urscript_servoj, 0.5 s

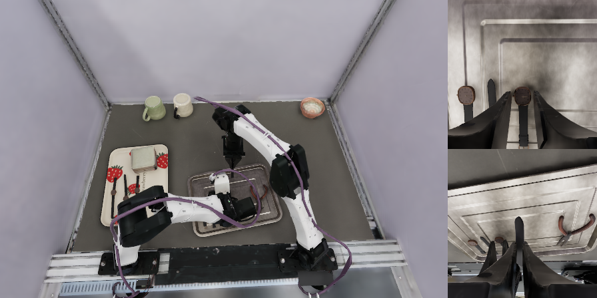R joints 33 132 124 -82 1 35, 337 -56 102, -2 -1 -100, -3 -100 1, 8. L joints -72 112 69 -40 -44 -79, 204 -3 27, 68 15 -71, 20 -98 -2, 27. Camera -105 -2 918, 53 -2 -85, -2 -100 1
servoj([0.5779, 2.3062, 2.1628, -1.4288, 0.0138, 0.6193]) # right
rq_move(231) # right
servoj([-1.2501, 1.9627, 1.2018, -0.6955, -0.7755, -1.3844]) # left
rq_move(173) # left

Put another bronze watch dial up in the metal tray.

servoj([0.5928, 2.2742, 2.1139, -1.4013, 0.0163, 0.6112]) # right
rq_move(255) # right
servoj([-1.1643, 1.5917, 1.0484, -0.7546, -0.7533, -1.2408]) # left
rq_move(159) # left
